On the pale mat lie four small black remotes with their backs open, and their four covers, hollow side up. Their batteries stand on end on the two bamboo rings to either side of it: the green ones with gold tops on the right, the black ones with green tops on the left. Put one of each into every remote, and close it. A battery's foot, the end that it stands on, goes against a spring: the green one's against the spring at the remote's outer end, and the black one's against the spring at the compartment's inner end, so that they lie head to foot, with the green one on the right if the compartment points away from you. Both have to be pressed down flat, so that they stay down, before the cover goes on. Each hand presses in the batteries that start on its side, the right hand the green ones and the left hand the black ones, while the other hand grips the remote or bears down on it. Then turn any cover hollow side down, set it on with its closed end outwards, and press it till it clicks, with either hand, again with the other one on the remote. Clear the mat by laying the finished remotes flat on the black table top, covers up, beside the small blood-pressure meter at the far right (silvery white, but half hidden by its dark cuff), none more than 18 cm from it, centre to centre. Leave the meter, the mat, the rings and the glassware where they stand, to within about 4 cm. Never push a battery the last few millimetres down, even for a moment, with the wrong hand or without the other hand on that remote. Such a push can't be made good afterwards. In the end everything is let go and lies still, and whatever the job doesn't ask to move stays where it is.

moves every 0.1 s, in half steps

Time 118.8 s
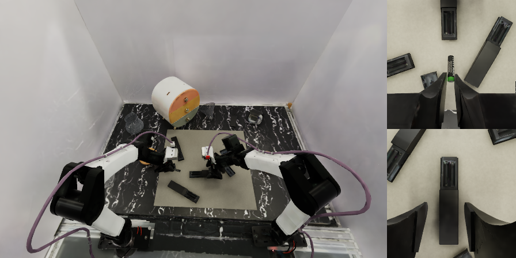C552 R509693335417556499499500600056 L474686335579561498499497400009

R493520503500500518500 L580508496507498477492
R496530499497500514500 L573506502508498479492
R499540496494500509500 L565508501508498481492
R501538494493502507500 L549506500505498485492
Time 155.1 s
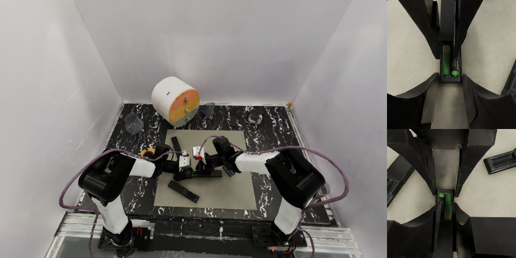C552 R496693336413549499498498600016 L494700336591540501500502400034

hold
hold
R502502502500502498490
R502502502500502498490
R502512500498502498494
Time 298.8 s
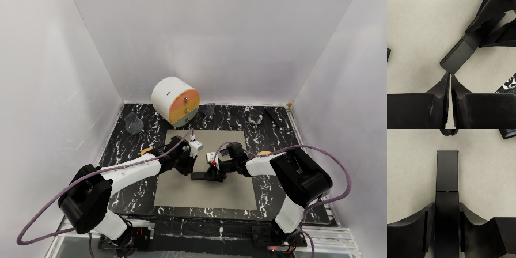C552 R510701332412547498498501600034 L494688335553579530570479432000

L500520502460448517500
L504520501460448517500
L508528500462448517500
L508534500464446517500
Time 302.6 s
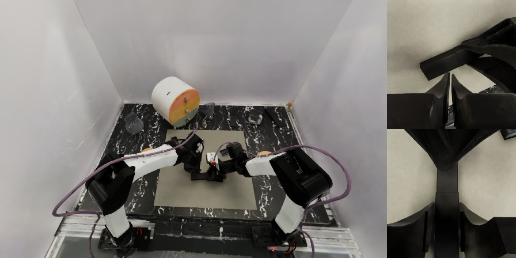C552 R510701332412547498498501600034 L501692334537590523591469474000

L456470508502498513500
L462480509502498513500
L467488510502498511500
L476492509502500509500
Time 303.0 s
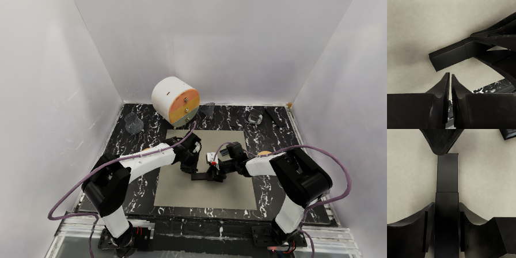C552 R510701332412547498498501600034 L497691333533592521593473475000

L478494510502500509500
L480498510502500509500
L482496511503498507500
L483496513503498507500
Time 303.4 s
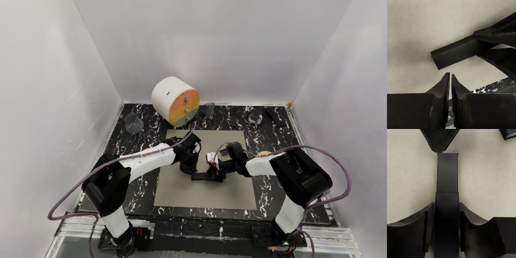C552 R510701332412547498498501600034 L496691333531593520593474474000

L485494513503498505500
L485494513
L485494513
L485494513
L489494512
L494494509
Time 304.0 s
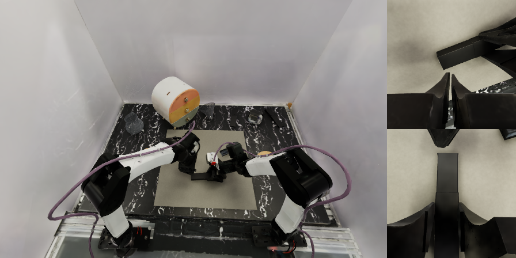C552 R510701332412547498498501600034 L494692334529593521594476475000

L501494506
L502494502
L502496502
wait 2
R500484500
R500468500
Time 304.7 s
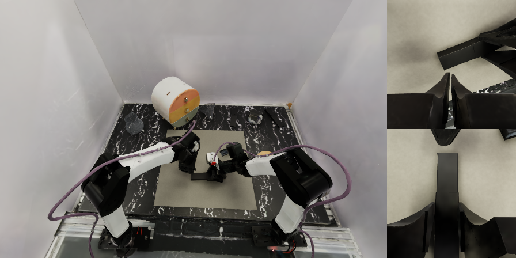C552 R510701332412547498498501600034 L494691334529593522594477475000

R502468500 L494494499
R500468502 L486488499
R496474507 L470476498
R494478509 L454466497
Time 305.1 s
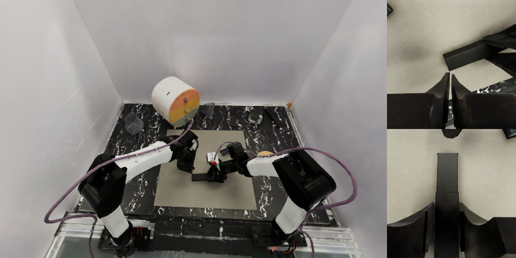C552 R511699330412548497498503600034 L492688335529593523594476475000

R496478511 L446464493
R496478511 L443468487
R494478511505500503490 L457484481493504503500
R494482509 L472496478491506502500
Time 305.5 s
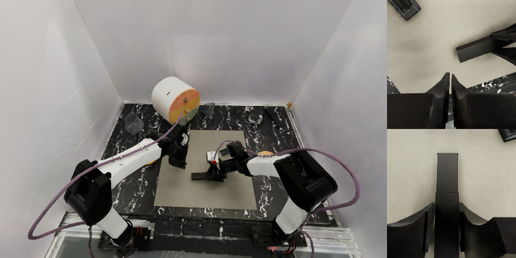C552 R510697331412548497498502600034 L484681337529592527594477476000

R500484508504502503490 L486508477489506502500
R508488510 L494514478489506502500
R527482520498512500490 L497514483492504500500
R545474531498518500490 L499512485492504500500
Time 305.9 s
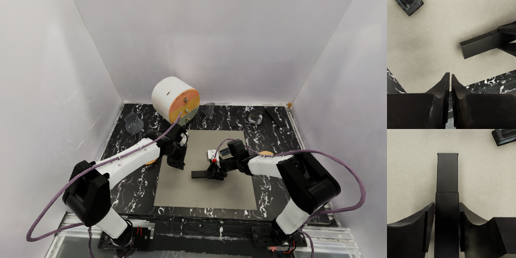C552 R511695333412547500500500600034 L482681336528593525594478475000

R565468543498528500490 L500512490494502499500
R574468549498532500490 L499512494496500499500
R574472547496532499490 L498512498
R575480545494534499490 L496514507504494503500
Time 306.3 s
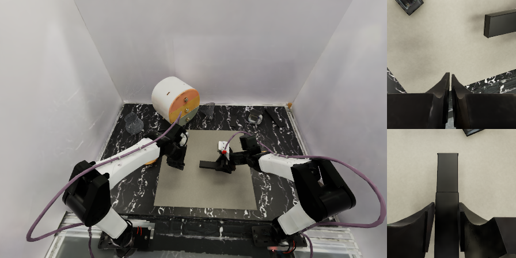C552 R520689340412546513513497599034 L482681336528593524594478475000

R577484546492534498490 L495516515507490504500
R578482550492536498490 L493516525511488504500
R560488538494530499490 L493516523511488504500
R559486540494530499490 L492520531515484505500
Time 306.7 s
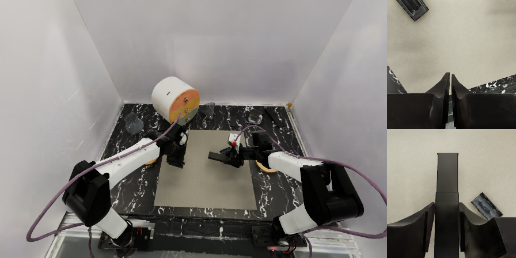C552 R532685348415545527529498596034 L482681338526592529595480476000

R563486541494532499490 L488522538519480506500
R578482550494536499490 L484524548523476507500
R565486543495532497490 L488520542519478506500
R563486543495532497490 L489518547522476504540
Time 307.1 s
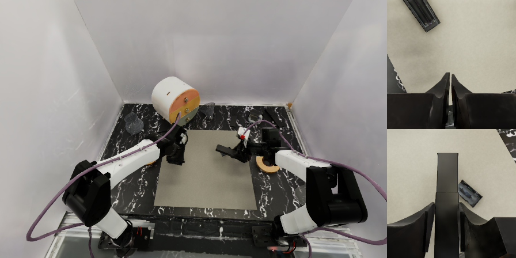C552 R541681355420545538542498591034 L480682343521590538597485481004

R563486541494532499490 L486518550524474505540
R578484550494538499490 L483522556525472507540
R569486544496534499490 L485522546521476506518
R567486544496534499490 L486522550523476507514
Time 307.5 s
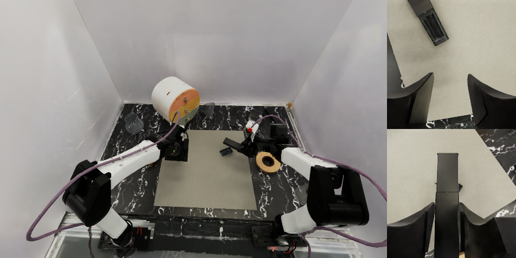C552 R550678360425545548554499584034 L479681349516586548599489487050

R567488544494534499490 L484528552523474507506
R581484555496538499490 L481532555525472509500
R568488546496532499490 L485534544519476508500
R570498547496534499490 L485536546521476508500
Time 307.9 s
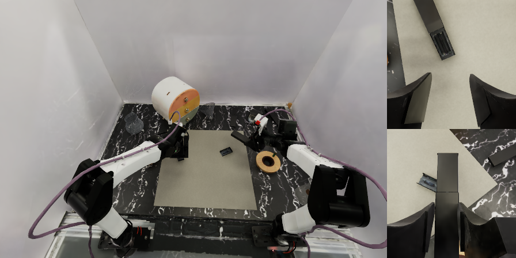C552 R560673367433545559565498576034 L477681356509580559600493495056

R570510547492536500490 L484536550523474509500
R585512556492542500490 L483536556527472509500
R570512549494534501490 L485534544519476508500
R573510553498534500490 L485532544521476506500
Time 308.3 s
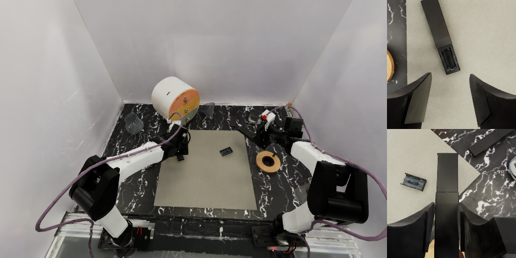C552 R568673372442546567575500566034 L475683362501574567600496503056

R577510556500536500490 L482530547523474507500
R589510567500542500490 L481530555527470507500
R600510573500546500490 L480530561531468508500
R602508573502546498490 L479526565533468509500
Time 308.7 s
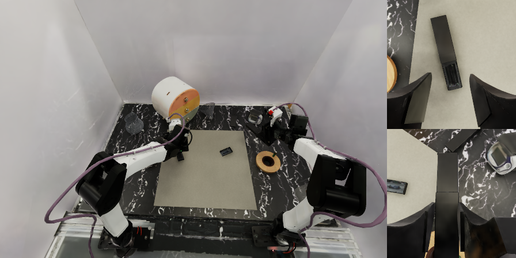C552 R577673378451547573583501555034 L473684368493567574599499511056

R600508573502544498490 L481518568535468507500
R598516570502542498490 L479518567535466507500
R601524569502538498490 L477518567537466507500
R588526560502532498490 L480514561534470505500
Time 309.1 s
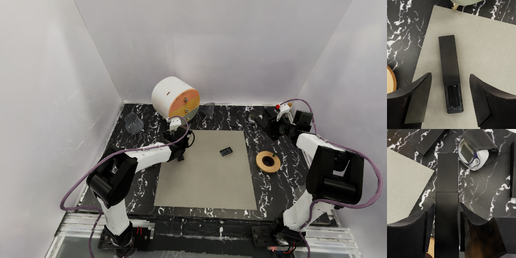C552 R589674387464548580591501541034 L471687376481557580598502522056

R585538556502526498490 L483512556532472502500
R583544555504520499490 L486510552530474502500
R570540549504516499490 L487508544526478501500
R572548549505512497490 L490516531520482500500
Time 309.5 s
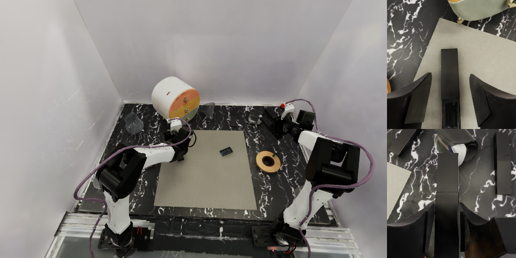C552 R600681394470549582594502533034 L469690382472547583595502531056

R570550549507510497490 L488522518514486501500
R560540547507506497490 L489522512512488500500
R562546545507504497490 L490522508508490502500
R557546540507502497490 L489522504506492501500
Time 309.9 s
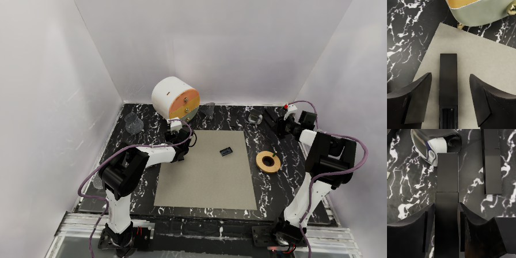C552 R608688399473549583595503530034 L469690384470544585594500533056

R551540539509500496490 L489520502506492501500
R545544531507500495490 L489520502504492501500
R538542526507500495490 L488522500504492501500
R532536525507500495490 L488524498502494502500
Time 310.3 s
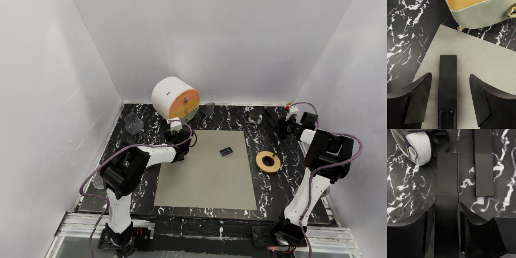C552 R613693403472549583595504530034 L469690384469543585594500534056

R527526520507500495490 L491520496
R522524514507502495490 L495512497
R518524512507502495490
R518528512507502495490
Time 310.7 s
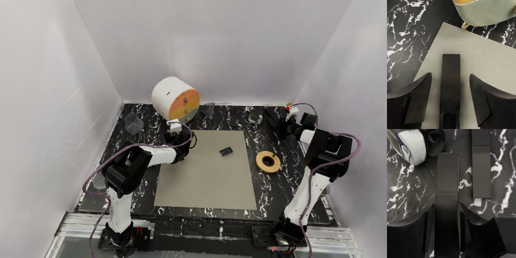C552 R614695404472548583595503530034 L468692384467542585593501536056

R516532511505502495490
R515536507
R515536507
R515530507505502497490
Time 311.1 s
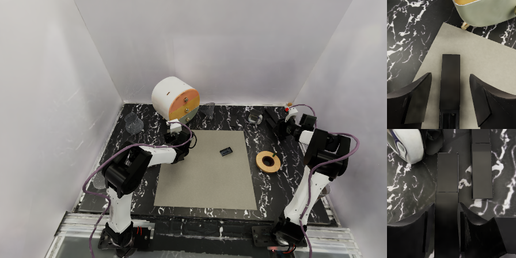C552 R614697405472548583595503530034 L468692384467542585593500536056

R515528507505502497490
R513526505
R513522505
R514522503
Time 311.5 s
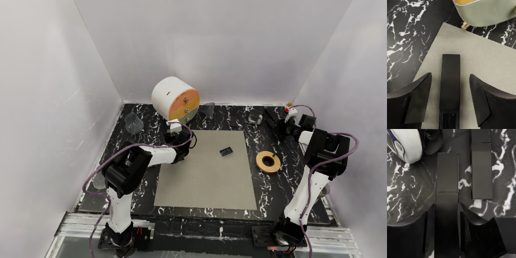C552 R615698405473548584595502530034 L468692384467542585593500536056

R514522503
R512522500
R508516500
R502506498
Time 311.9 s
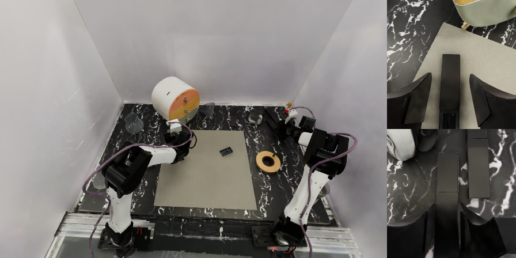C552 R616701405474547584596501529034 L468692384467542585593500536056

hold
R496502497
R497504495
R497506495
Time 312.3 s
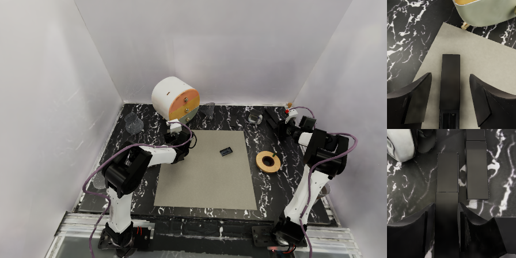C552 R616700406474546585596500529034 L468692384467542585593500536056

R497504495
R498502498
hold
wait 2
R498484498498500500517
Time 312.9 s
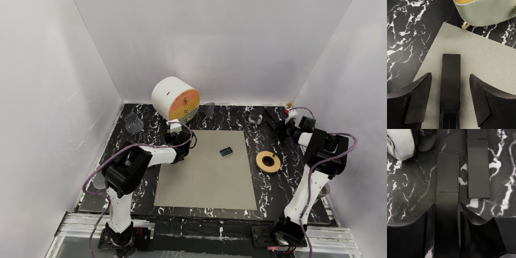C552 R616701405474546585596500529034 L468692384467542585593500536056

R498468498498500500517
R498468498498500500516 L503506495496502497500
R498468500 L504514491493502496500
R502464502 L508528479485504493500
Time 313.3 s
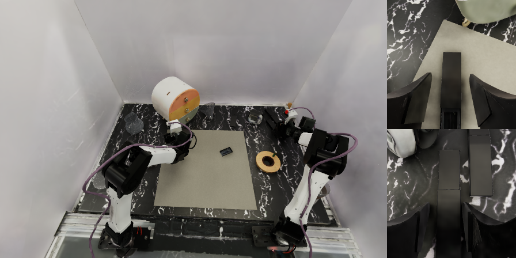C552 R616701404473548584596502530050 L468694383467544584593501536056

R501464504 L511538474480506490500
R501466504 L514538472478506489500
R501464506 L512536472480506490500
R503466507 L510524480485504493500
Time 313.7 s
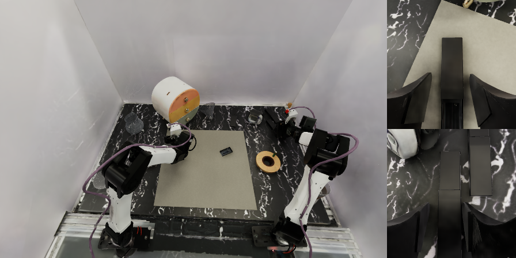C552 R616699404473548584596502530050 L469699379471553580594501533056

R503476507 L509514487491502494500
R503488507 L505508493495502495500
R503498505 L507502497
R502502502 L506500499499500496462
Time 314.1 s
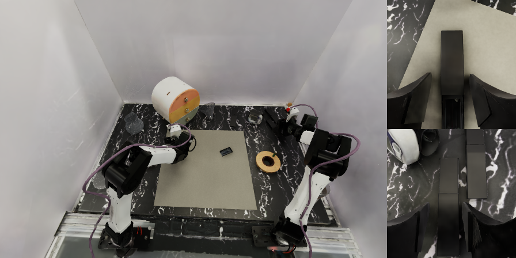C552 R616697405474547584596501530050 L469700378472556578595501532056

R502504500 L504498501500500498462
R502504500 L504498501500500498474
R502504500 L504498503500500498486
R502504500 L502498502500500498485
R502504500 L502498502500500498485
R500498498 L505484505502500498490
R501492496 L505470505505500497490
R500474492 L505458505
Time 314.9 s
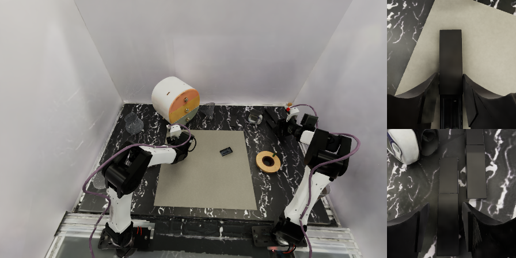C552 R616697405474547584596501529050 L469700378473556578594501533034

R499458485 L505446505
R483444472502492500500 L512434502505506497490
R471436462502488498500 L520422502507510495490
R448456445500478500500 L529424500509518496490
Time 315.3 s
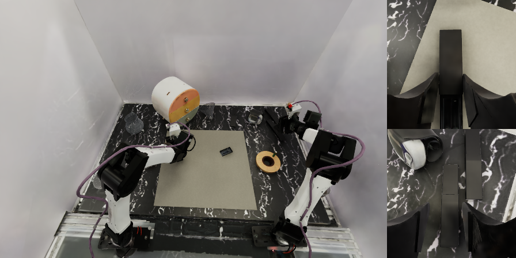C552 R615687403473546585595498531050 L469697376474558577595501531034

R427486428495472503500 L533432498509526496490
R422514430491472504500 L529448496508526500490
R416528428491470506506 L531466486508532502490
R412526428493468505506 L538476481508538502490
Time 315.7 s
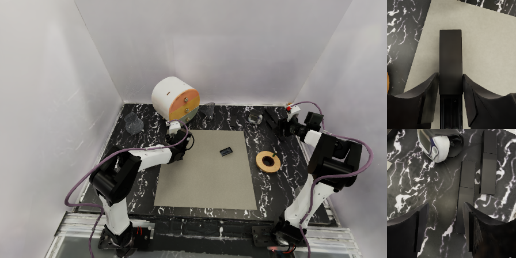C552 R608685395466547581591497541054 L471693374482559579598500522034

R412520430493466505500 L543476480510542500490
R408514427495466505500 L552468484513544498490
R408510427497464505500 L555462489515546497490
R411516425495466505500 L555460490515544495490
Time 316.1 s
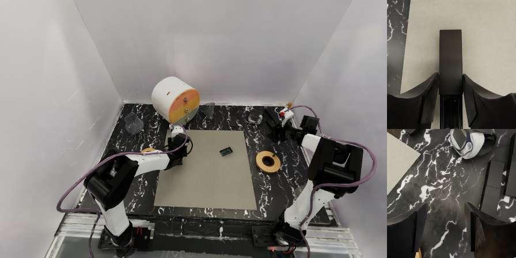C552 R597685386455548575585496553056 L475694369496561579600501504034

R409518425495466507500 L555462489515546495490
R407518423493466507500 L556464485515548495490
R411518423493466507500 L556464487515546495490
R410518421493466507500 L558464485517548495490
